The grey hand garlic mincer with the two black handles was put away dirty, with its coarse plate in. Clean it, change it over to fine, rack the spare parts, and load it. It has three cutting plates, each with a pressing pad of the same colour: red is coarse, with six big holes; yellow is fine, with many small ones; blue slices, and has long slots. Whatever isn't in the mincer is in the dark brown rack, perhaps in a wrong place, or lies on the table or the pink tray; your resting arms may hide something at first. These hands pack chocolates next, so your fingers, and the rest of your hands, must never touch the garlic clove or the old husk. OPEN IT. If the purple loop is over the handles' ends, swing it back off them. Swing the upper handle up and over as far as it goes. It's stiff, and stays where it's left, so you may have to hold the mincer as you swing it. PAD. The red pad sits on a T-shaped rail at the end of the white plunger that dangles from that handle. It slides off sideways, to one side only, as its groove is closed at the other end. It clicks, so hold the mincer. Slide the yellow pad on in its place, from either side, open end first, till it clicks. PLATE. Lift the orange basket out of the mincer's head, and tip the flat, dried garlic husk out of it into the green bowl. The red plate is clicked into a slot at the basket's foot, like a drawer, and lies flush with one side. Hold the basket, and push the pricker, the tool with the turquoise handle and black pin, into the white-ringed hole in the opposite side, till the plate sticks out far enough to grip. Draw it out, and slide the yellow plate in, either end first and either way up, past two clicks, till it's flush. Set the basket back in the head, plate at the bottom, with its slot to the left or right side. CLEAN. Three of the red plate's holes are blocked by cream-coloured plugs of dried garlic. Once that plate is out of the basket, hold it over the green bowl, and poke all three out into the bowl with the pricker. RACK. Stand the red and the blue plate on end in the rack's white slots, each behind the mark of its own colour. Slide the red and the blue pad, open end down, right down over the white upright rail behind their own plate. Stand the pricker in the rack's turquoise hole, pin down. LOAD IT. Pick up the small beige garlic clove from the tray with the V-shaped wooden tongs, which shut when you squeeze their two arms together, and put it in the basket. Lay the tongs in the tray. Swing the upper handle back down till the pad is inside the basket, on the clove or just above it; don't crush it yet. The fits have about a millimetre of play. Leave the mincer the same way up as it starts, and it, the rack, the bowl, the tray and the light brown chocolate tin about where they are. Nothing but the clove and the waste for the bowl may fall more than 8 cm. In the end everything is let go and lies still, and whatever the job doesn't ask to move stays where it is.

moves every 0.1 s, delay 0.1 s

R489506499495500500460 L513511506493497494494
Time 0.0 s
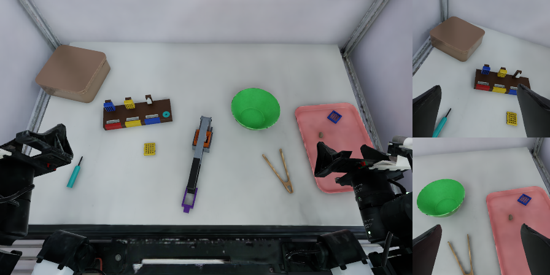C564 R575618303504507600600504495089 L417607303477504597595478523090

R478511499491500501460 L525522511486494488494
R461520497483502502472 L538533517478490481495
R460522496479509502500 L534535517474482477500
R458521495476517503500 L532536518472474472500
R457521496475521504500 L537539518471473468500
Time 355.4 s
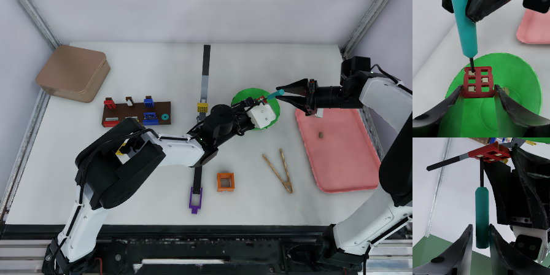C564 R549636347414543528488536408015 L542651349580504560551547428035

hold
hold
R498502501500499501490
R496504502500498501490
R495508504
R495510505
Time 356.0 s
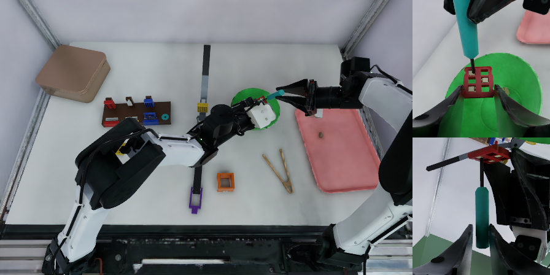C564 R549637347413542527489536407015 L542651349580504560551547428035

R496510507
R495511507
R495508505
R495506503
R498500500
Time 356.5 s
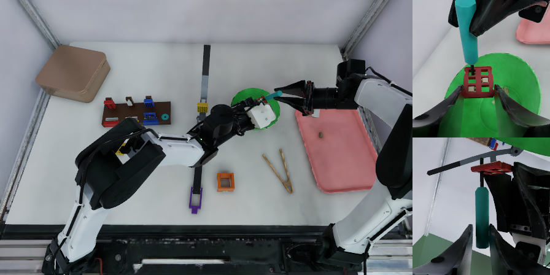C564 R549640349413541527489538408015 L542651349580505559551547428035

R501495498499501500490
R502491496
R503488495
R501484492
R503480492
R502480493
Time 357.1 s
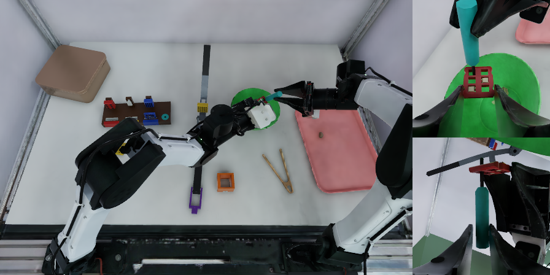C564 R549640349413541527489536407015 L542651349581505559550547427035

R501481494
R501483496
R501484497
R501485498
R501485498
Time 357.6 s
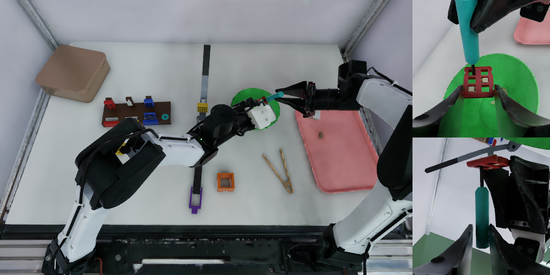C564 R549639347412541526489536407015 L542651349581505558550547427035

R501486498
R500490499
R500496501
R500501503
R500503503
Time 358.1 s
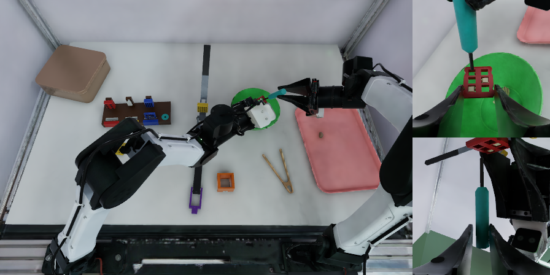C564 R549634346413541527489536407015 L542651349580504560551547428035

R500503503 L501500498
R500503503 L501500498
R500503503
R500502502
R501502502
R501502502
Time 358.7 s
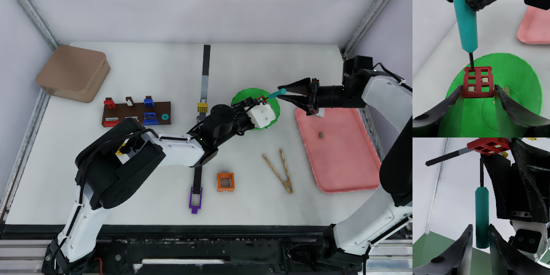C564 R550634347413541527489536408015 L542651349580504560551547428035

R500502501
R500502501
hold
hold
hold
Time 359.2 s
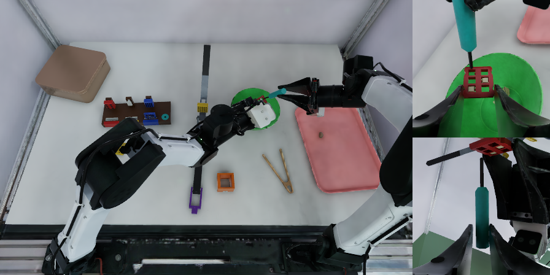C564 R550634347413541527489537408015 L542651349580504560551547428035

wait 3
R499504497
R499505494
R499506492
R499508489
R498509486
R498508484
R498504486
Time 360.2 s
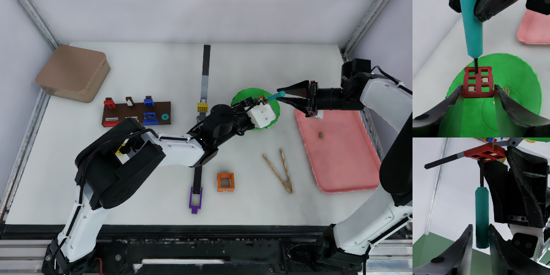C564 R549637346413542527489536407015 L542651349580504560551547428035

R499500489
R499498491
R499497491
R499497491
R499497491
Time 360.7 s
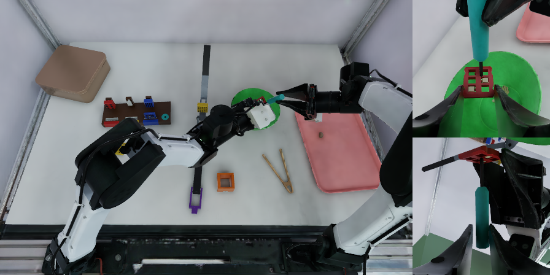C564 R549638345413542527489535407015 L541652349580505560551547428035

R500497493
R500497496
hold
hold
hold
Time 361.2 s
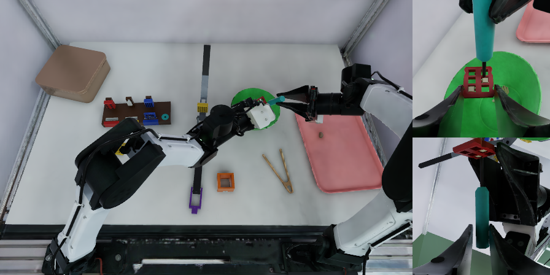C564 R549637343413542527489537408015 L541652349580505560551547428035

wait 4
R499502500500499501490
R497503500
R496506501
R496509502
R495511504
R495513506
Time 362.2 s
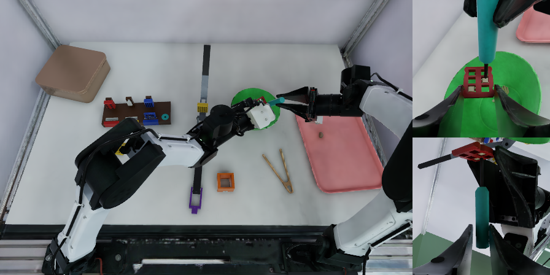C564 R549638343413541528489538408015 L541652349580505560551547428035

R495515507
R494517508496499501490
R494517506495499501490
R494516505495499501490
R497510503495500501490 L501496501
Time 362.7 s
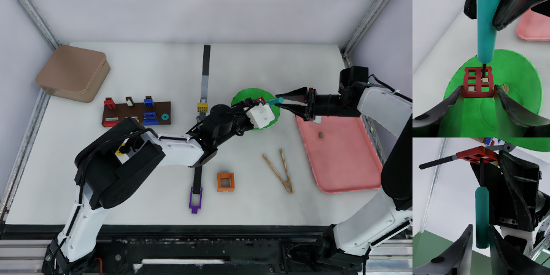C564 R549640344413540528489540409015 L541653349580506560551547428035

R500505501495500500490 L501495501
R501501499495500500490 L501495501
R502497498495500500490 L502496501
R502493497496500500490 L501496501
R502489496497500500490
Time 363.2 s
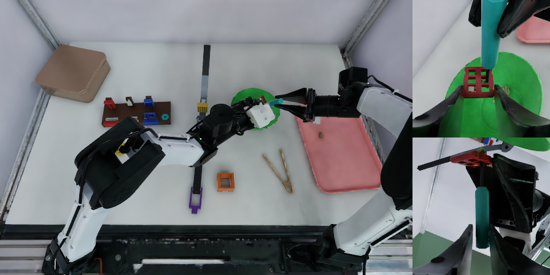C564 R549640343413540527489539408015 L542651349581505559551547427035

R502490497 L498502501
R502490498 L498503501
R501493500 L498504501
R500494500 L498505502
R500494501 L497505502
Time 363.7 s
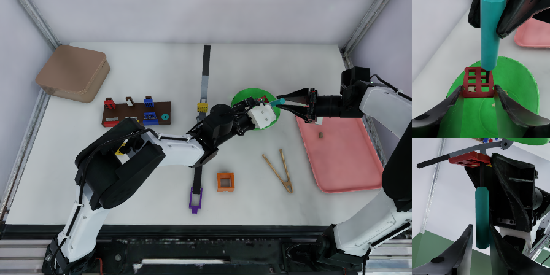C564 R549639342413541527489538408015 L543650349581503558550547427035

R500494501 L497505502
R499495501 L498505501
R499498501 L498505501
R500499501 L500505499
R500499502 L501505498
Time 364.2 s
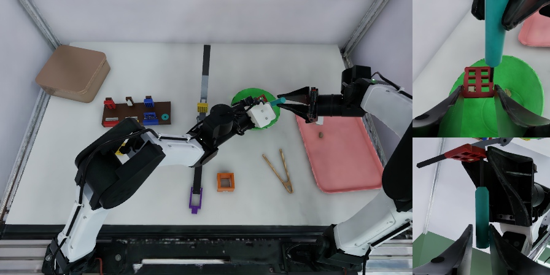C564 R549637342413541526489535407015 L542650350580503560552547429035

R500500502 L501505498
L501505498
L501505498
L501504498
L500504499
L500503499
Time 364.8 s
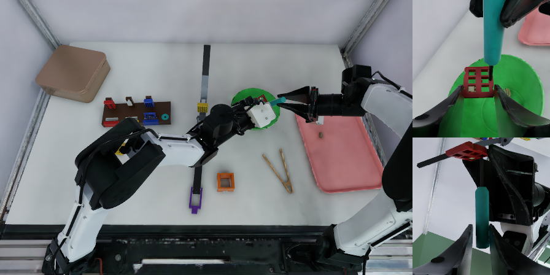C564 R549637342413541526489536407015 L542651350580504560552547429035

L500502499
L501502499
hold
hold
hold
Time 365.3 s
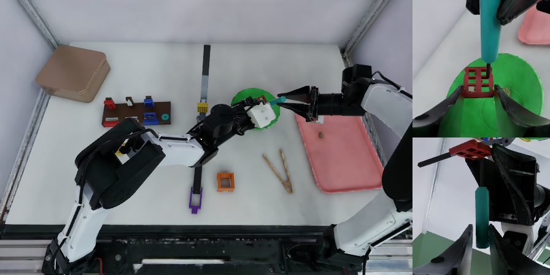C564 R549637342413541527489537408015 L542651350580504560552547428035

hold
R495499501
R492498502
R490497502499499499490
R490497501
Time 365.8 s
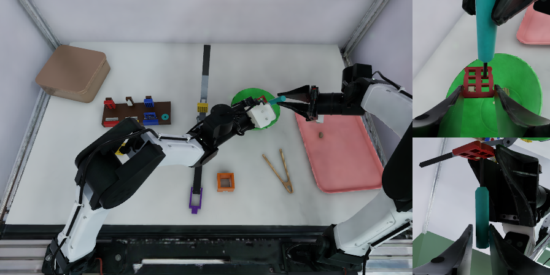C564 R549637343413541527489537408015 L542651349580504560551547428035

R490495501
R491493503
R491492504
R490491504
R492491503
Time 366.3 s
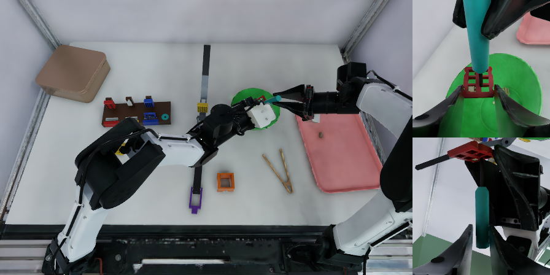C564 R546637343413542525490535407015 L542651349580504560551547428035

R495492503
R497493502
R498494502
R498494501
R498494501
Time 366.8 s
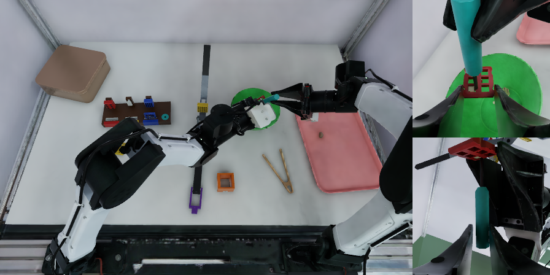C564 R545637344413542526490535407015 L542651349580504560551547428035

R498494501
R498495501
R499497501
hold
hold
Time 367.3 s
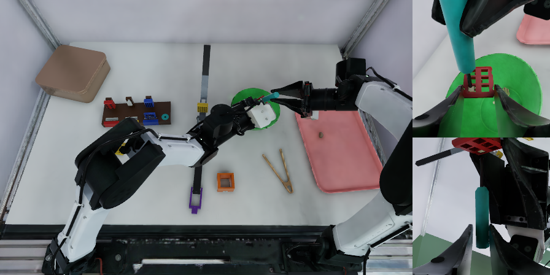C564 R545635344413542526490537408015 L542651349580504560551547428035

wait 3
R500504500
R499506501500500502490
R498510503
R497515504
R495520504
R494525503496500502490
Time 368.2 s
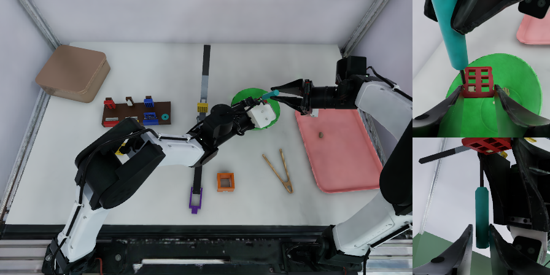C564 R545634346413541528490540409015 L542651349580504560551547428035

R495526501495500502490
R497525498493500502490
R501518495493500502490
R504513493493501501490
R505509491493501501490
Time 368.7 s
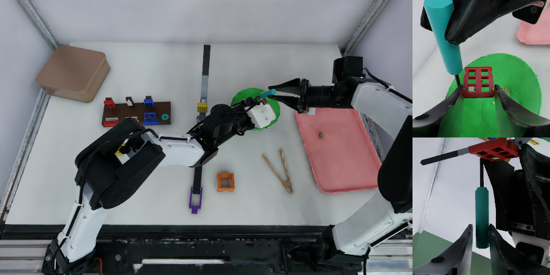C564 R543635347413540529490542410015 L542651349580504560551547428035

R506505489493500501490
R505501487493500501490
R505497486494500502490
R504497487494500502490 L498500501
R503499488495499502490 L497500502
R502501490495499502490 L497500503
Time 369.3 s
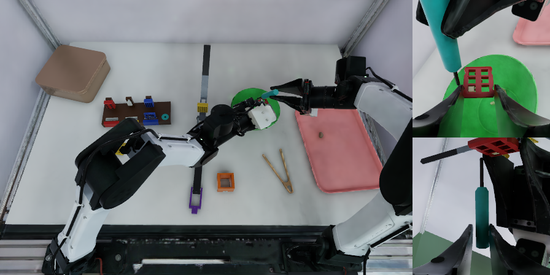C564 R544634346413541529489541409015 L543651348581504558549547427035

R501503491495499502490 L497500503
R501503491495499502490 L497500502
R501503491495500502490 L498499502
R501503492495500502490 L498500502
R500503493495500502490 L498500502
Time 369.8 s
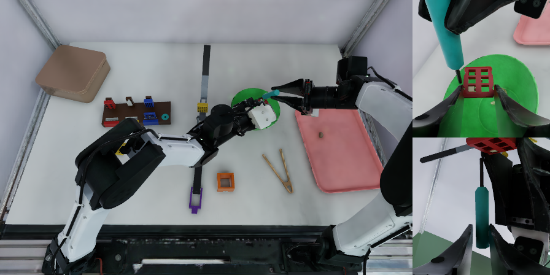C564 R545634345413541528489539409015 L542651349581504559550547427035

R499502496
R500501498 L501502498
L501502498
L501502498
L501502499
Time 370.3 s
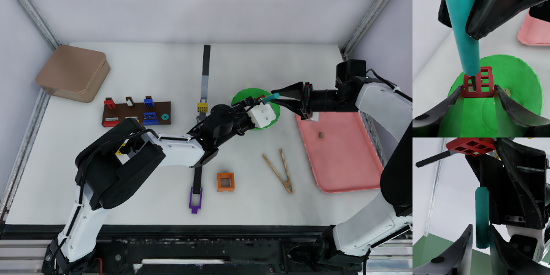C564 R545635343413542526489534407015 L542651349580503560552547429035

R501498502 L500502499
R501498502 L500502499
R501499502 L500502499
L501502498
L501502498
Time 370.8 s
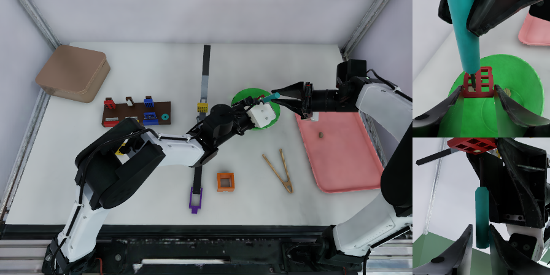C564 R545635344413541526489536407015 L542651350580503560552547429035

L501502498
L501502499
L500502499
L500502499
hold
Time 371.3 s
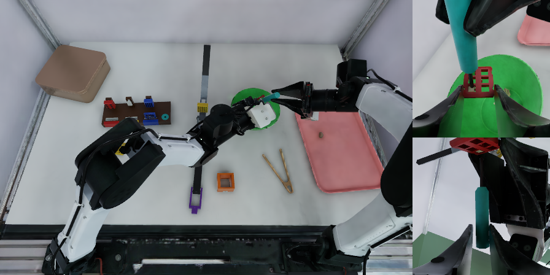C564 R545635344413541527489536407015 L542651349580503560552547428035

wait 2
R498502501
R497503501500499500490
R496505502
R496506502
R497508503
R497510503
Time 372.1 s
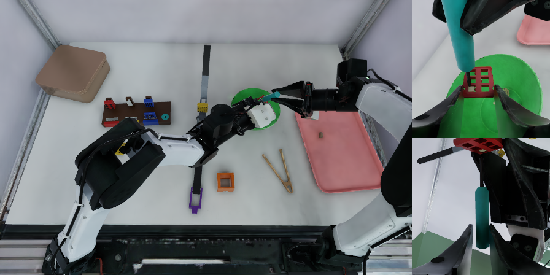C564 R545634344413541527489538408015 L542651349580504560551547428035

R496513504
R496516504
R495516504497500501490
R495517505496500501490
R494519506495500501490
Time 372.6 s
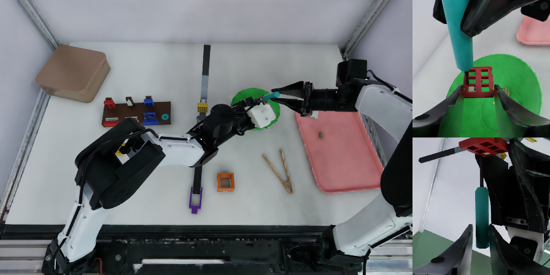C564 R545635345413540529489541409015 L542651349580504560551547428035

R493518506495500501490
R493516504495500501490
R494515503495500501490 L500498500
R495514502495500501490 L501496500
R495513502494500501490 L501496500
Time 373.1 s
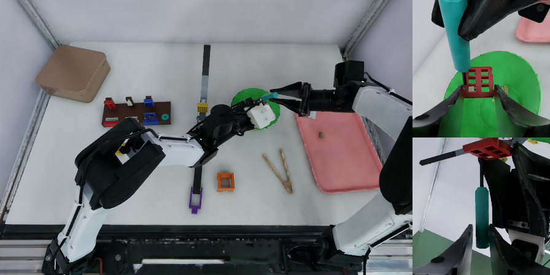C564 R545637346413539529489542410015 L541652349580505560551547428035

R495513502494500501490 L501496500
R495513502494500500490 L501496500
R496513502495499500490 L501496500
R497511501496500499490 L502494500
R498507500496500499490 L502491501502500497490
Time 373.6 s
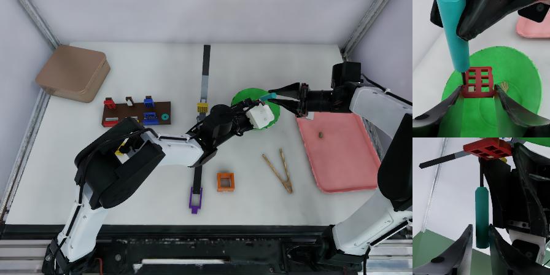C564 R544638346412538528488539409015 L541654349580508560550547427035

R499504500 L503488501503500496490
R500504500 L503488501503500496490
R501503500 L503487501503500496490
R501503501 L503488501503501496490
R501503501 L503488500503501496490
R501503501 L503488500503500496490
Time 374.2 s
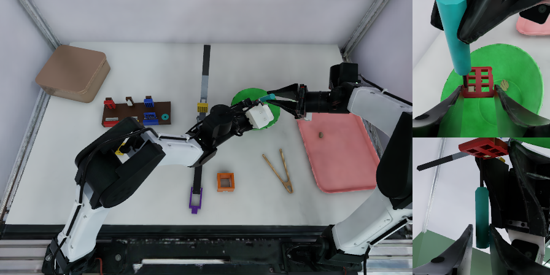C564 R543639346412538527489537408015 L540654350579508560551547427035

R501503501 L503488500503500497490
R501502501 L503489500502500497490
R501502501 L503489500502500497490
R501502501 L503490500502501498490
R501503501 L502490500
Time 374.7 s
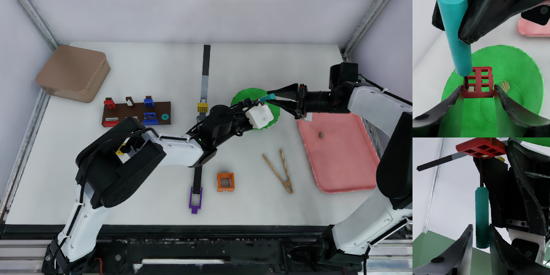C564 R543639346412539526489537408015 L540654350579507560551547428035

R501503501 L502491500
R501503501 L502491500
R503499499 L502491500
R506495497 L502491500
R507491495 L502492500
R507487493 L502493500
R506483493503501501490 L498505501498499502490
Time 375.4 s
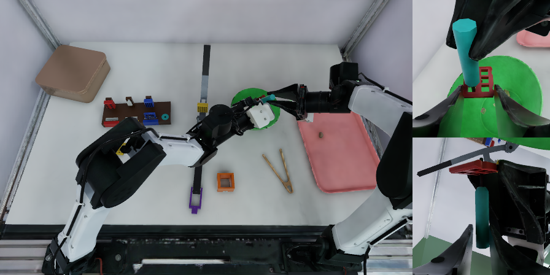C564 R544640346413542526489534407014 L543650349582501558551547428035

R504482493503500503490 L493513505496497505490
R503481494504499504490 L492515505496496505490
R503481494504499504490 L492515505496496505490
R502481494504499504490 L492515505496496505490
R502481494505499504490 L492514505496496505490
R501481494505499504490 L493514505496496505490
R500483494504499504490 L493514504496497505490
